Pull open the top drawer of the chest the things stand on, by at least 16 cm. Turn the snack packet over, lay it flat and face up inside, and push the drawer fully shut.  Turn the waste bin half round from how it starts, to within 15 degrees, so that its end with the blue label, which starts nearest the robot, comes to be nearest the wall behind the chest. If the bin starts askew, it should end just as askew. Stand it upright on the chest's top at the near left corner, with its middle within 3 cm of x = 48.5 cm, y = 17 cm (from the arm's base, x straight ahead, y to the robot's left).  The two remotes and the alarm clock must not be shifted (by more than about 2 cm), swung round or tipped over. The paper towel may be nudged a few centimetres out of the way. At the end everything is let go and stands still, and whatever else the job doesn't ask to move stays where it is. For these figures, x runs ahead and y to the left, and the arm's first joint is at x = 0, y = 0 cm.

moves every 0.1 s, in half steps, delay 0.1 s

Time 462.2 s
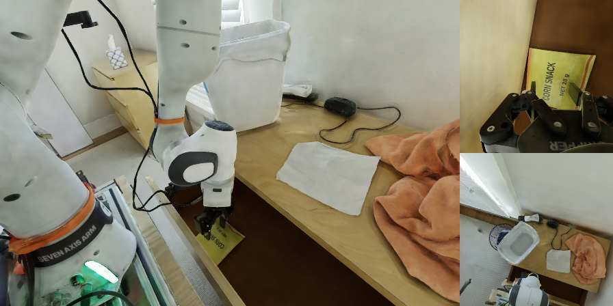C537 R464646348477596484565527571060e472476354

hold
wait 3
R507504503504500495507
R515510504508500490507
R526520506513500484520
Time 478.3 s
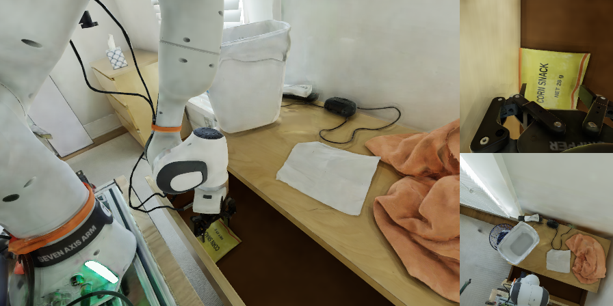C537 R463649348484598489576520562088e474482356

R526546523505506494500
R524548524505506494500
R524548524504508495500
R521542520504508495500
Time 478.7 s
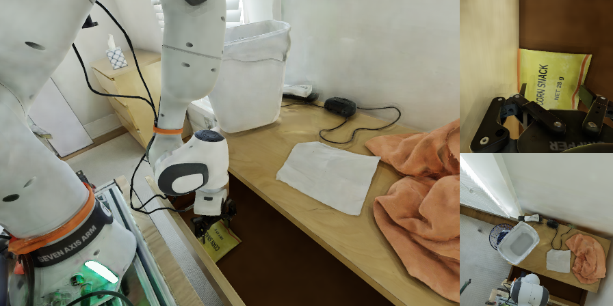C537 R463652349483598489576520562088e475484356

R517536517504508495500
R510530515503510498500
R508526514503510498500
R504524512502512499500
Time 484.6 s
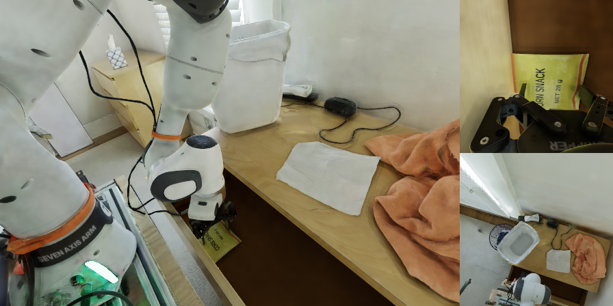C537 R463653350487599492581515557088e477487355

R521482512501492502500
R520488511
R518502509
R518512509
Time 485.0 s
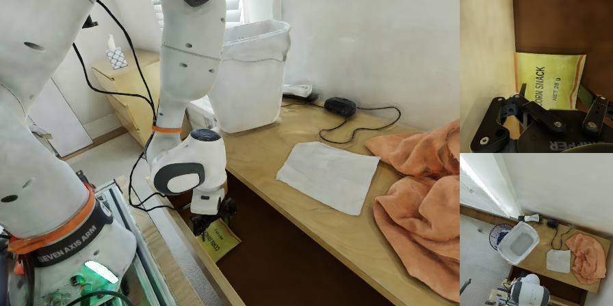C537 R463650350486599491579517559088e475483355

R521524510502498499500
R522532511
R524538513
R525546514503498500500
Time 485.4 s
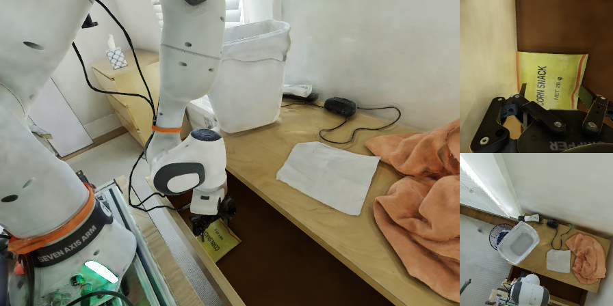C537 R463650350485598490579518559088e475483355

R523548516
R525548514
R525542514
R524536513
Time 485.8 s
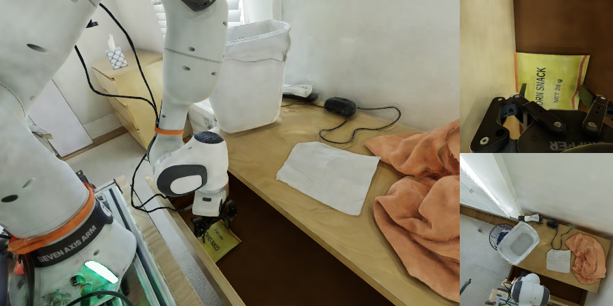C537 R463653350484598490579519559088e476485356

R524532513
R525528514
R525528514
R525526514
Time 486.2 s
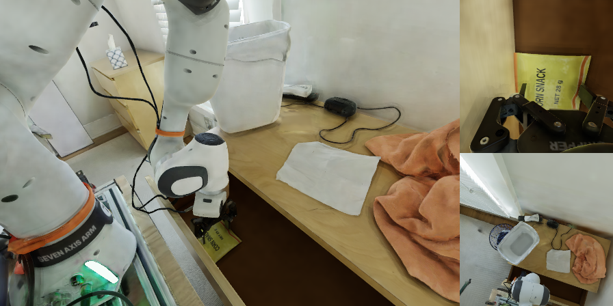C537 R463654350484598490578519559088e477487356

R520524511
R513520508
R506512505
R502504503
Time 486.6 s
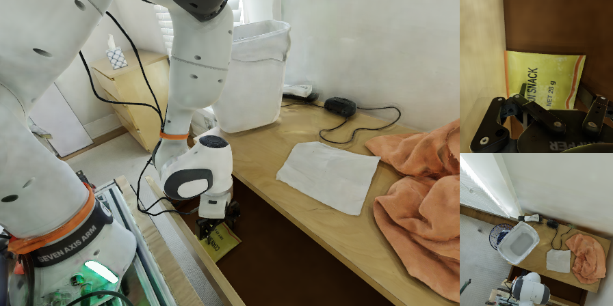C537 R465656351485598491577518561088e477489356

R500500500500500500500
hold
R500498500
R500496500
R499494498
R499492498
R499490498
R499488498
R499486498
R496484498
R496482498
R496482498
R495482496
R494480495498502501500
R490478492
R488476489497504502500
R485476486495504503493
R481474484495506503493
R476472480493506505490
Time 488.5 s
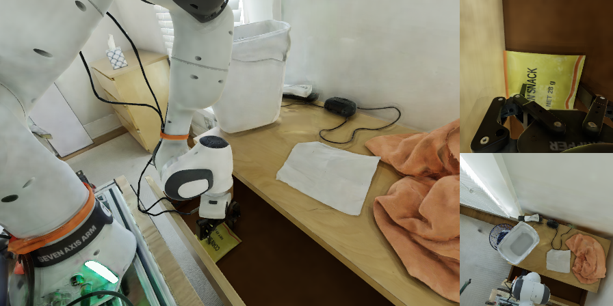C537 R466656351485598491578518561081e477489356

R472472478492506506500e486470500
R470472475491506509491
R471472476491504509495
R475472481492502506492
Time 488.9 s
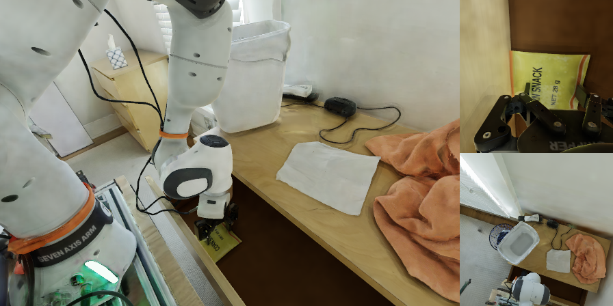C537 R464655350483598489578520559072e477488356

R472470478493502507500e481466501
R470468477491502509495
R475472481492502506500
R481472487495502503500
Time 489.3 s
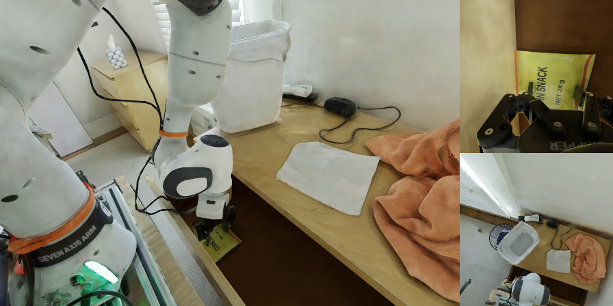C537 R462655348480597488577524559067e477487356

R484476491
R487476492
R488480494
R488480494
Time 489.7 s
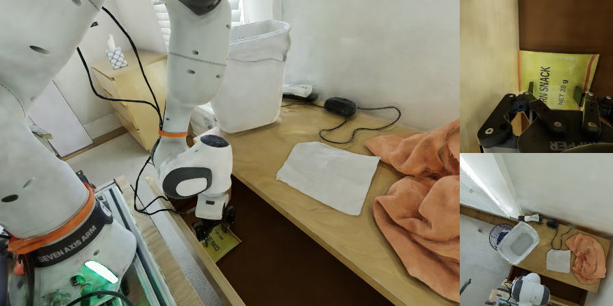C537 R462655348480597487577524559067e477487356

R488484494
R488486494
R488490494
R500500500500500500500
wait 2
R500498500
R500496500
R500494500
R499492498
R499490498
R497488500
R497486500
R497484500
R497484500
R497484500
R497484500
R497484500
R497484500
R497484500
R497484500
R497484500
R497484500
R500484500
R502482503500500497500
R506482505502500496490
R510480508501500494490
R511482509504500492488
R510486508504500492500
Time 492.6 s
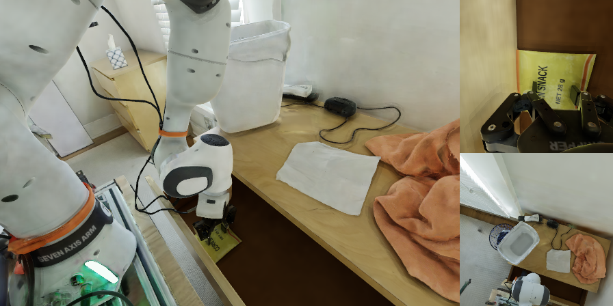C537 R463654348481597488577523559056e477486356

R511490509505500489500
R514492512508500487500
R515494514508498487500
R514496517510496486500
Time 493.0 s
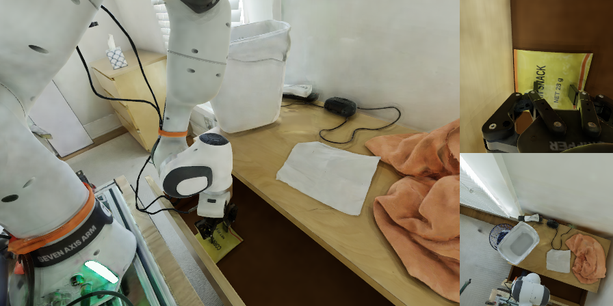C537 R465654350484598490578519560053e477486356

R519494521511496488500
R522494524511496488500
R523494526511496488500
R526494526511496488500
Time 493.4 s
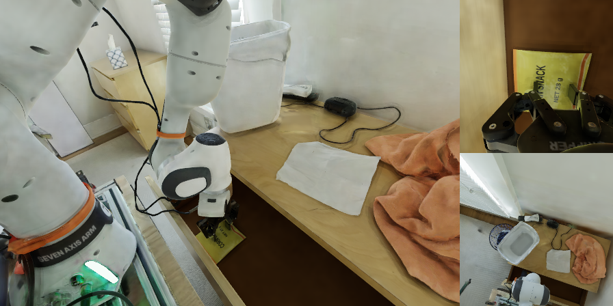C537 R467654351488599492577514562053e477487356

R522494524509496489500
R520496522509496491500
R514498517507496493500
R510498515505498494500
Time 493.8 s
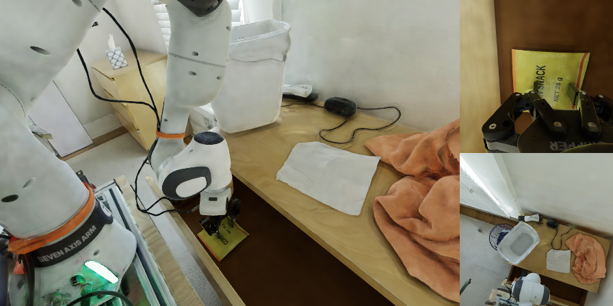C537 R470653353492600495577510564053e477487356

R507494510507498495500
R504490509505498497500
R503486508505498497500
R502480506
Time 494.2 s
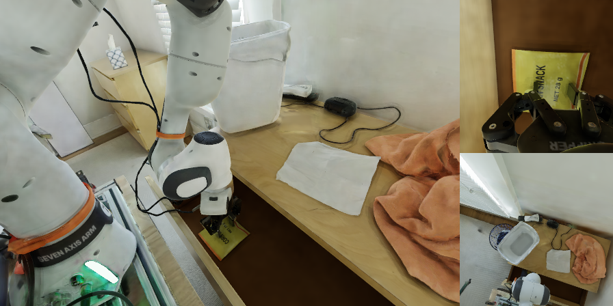C537 R470653354493600495576509564053e477487356

R501478504
R501474504
R498474504503500498505
R496476501503502498505
R492478499503504498517
R489480495503506498513
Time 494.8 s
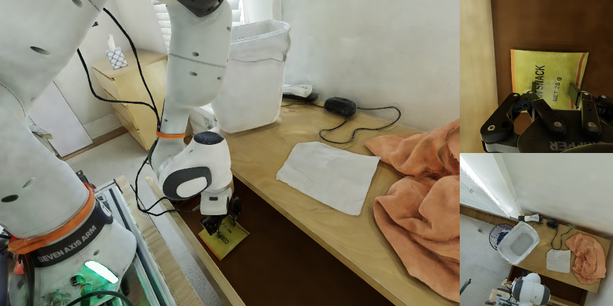C537 R470653354493600496576508564059e477487356

R485482493502508499523
R483484493502510499514
R481486494502512499518
R482486495502512499509
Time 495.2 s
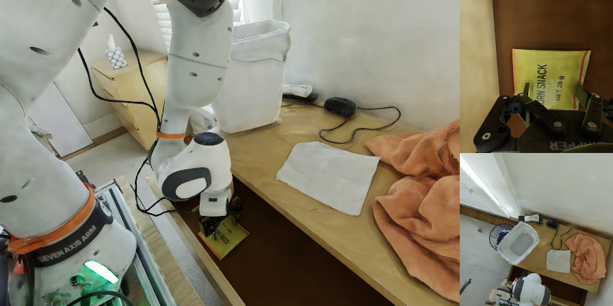C537 R470653353492600495578509563081e478487355

R485486496500508497505
R489484498500506497500
R490484500502506496500
R490484500502506496500
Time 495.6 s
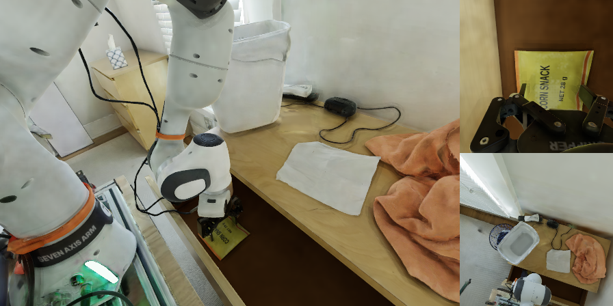C537 R469653352491600495579510561089e478488355

R490484500502506496500
R492486499
R496488498
R500490500
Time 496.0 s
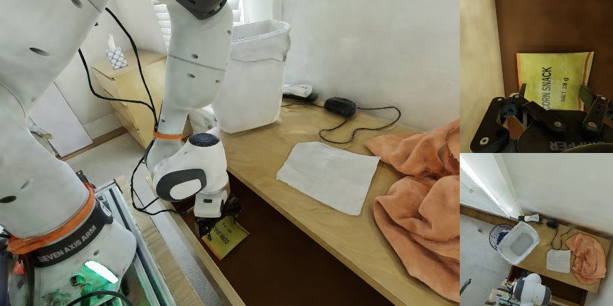C537 R467652352493600496580508559089e478488355

R503492500
R504494502
R504494502
R501496502
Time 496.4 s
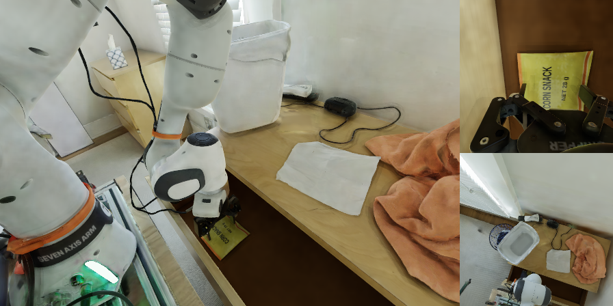C537 R468652352493600497581507559089e478487354

hold
hold
hold
hold
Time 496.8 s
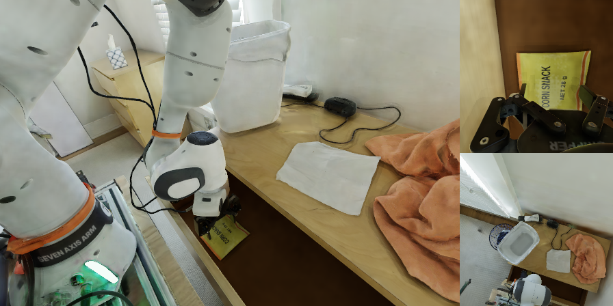C537 R468651352493600497581507559089e478487354

hold
R499504498
R500506500
R500510500
R500516500
R500520500
R500526500
R501530502
R504532502
R505534504
R505532504
R504528502
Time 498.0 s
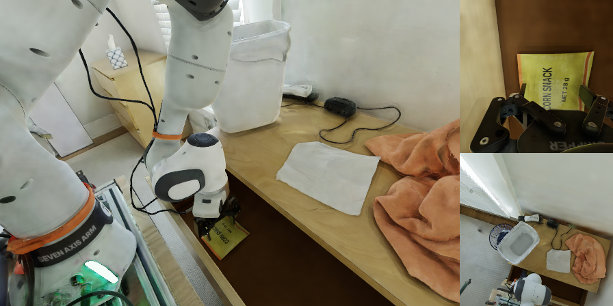C537 R467653352493600497581508559089e478488354

R506526501
R506522501500500500460
R507522503499500498460
R507520503499500498460
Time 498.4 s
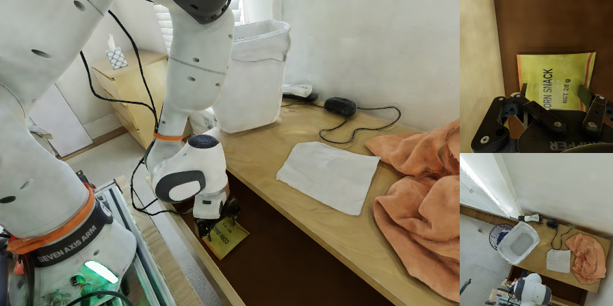C537 R467654353492600497581508559076e479489355

R506518501499500498460
R504516499499500498460
R498518497498500501460
R493520493497500502460
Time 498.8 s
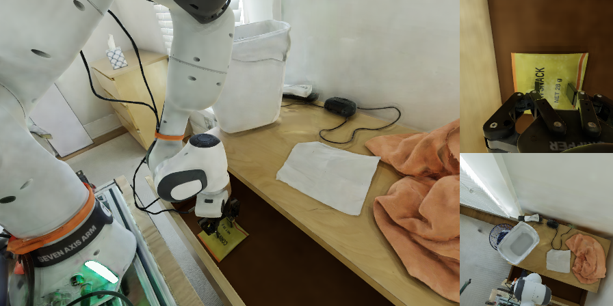C537 R469653354494600497581506558045e479489355

R489522491497500502460
R486524488497500502460
R484526487496500505462
R480528485496500505467
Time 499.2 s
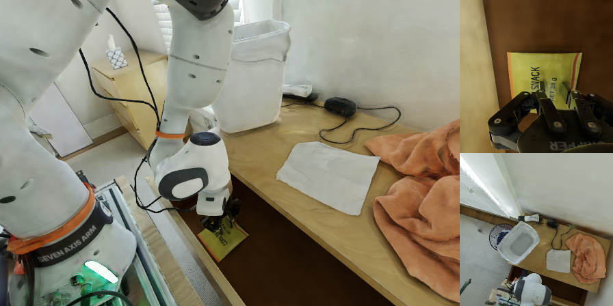C537 R471652355495600498581505558026e478488354

R477530482496500505475
R477530482496500505494
R479528483496500505500
R479526483496500505500
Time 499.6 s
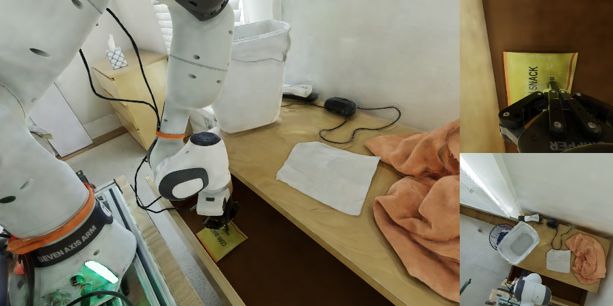C537 R471653355495600498581505558000e478488354

R479526483496500505500
R479526483496500505500
R479526483496500505500
R479526483496500505500
R479526483496500505500
R479522483496500505500
R479516483496498505500
R480506482496496505500
R479498480496494505500
R475486478496490505500
R473476475496486505500
R471464476496486505500
R474454477498484504500
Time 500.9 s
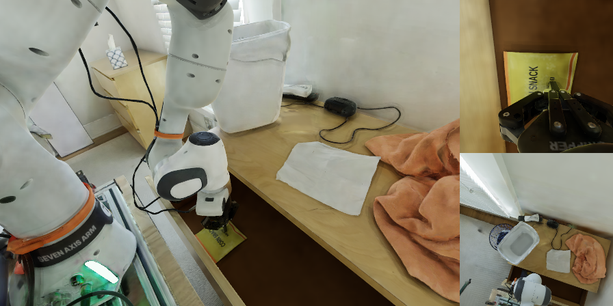C537 R469652353494600497579507561000e478487354

R480448482498486504500
R486442488500488503500
R490444492500490503500
R489448495500492503500
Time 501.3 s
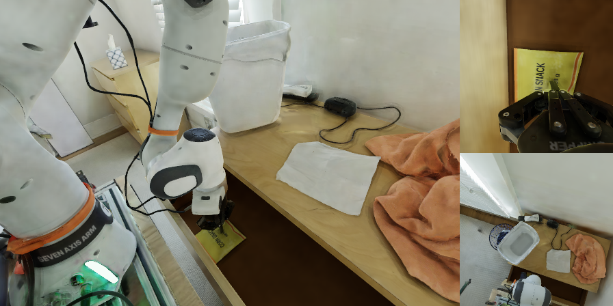C537 R467647351494600496576507564000e476482353

R491460497500494503500
R491470497
R489478498
R489482498
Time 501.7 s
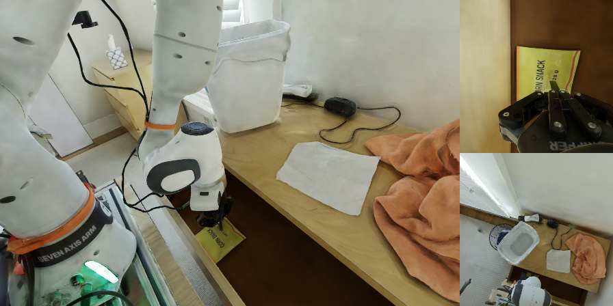C537 R467644351494600497576507565000e475479352

R489486498
R492486499
R497490500
R500494497
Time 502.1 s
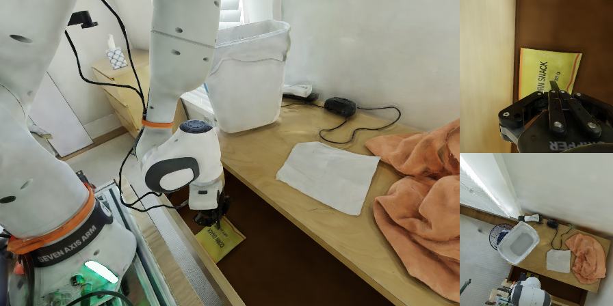C537 R466642351492600496574508567000e474477352

R503498498
hold
hold
hold
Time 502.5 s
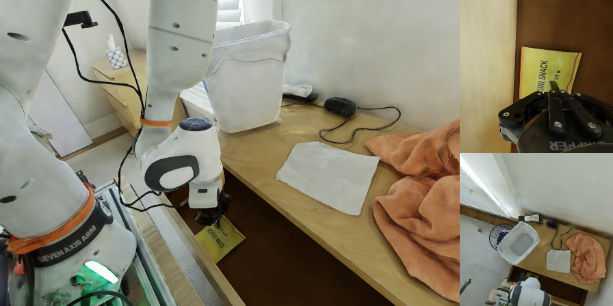C537 R466641351493600496574508567000e473476352

hold
hold
hold
hold
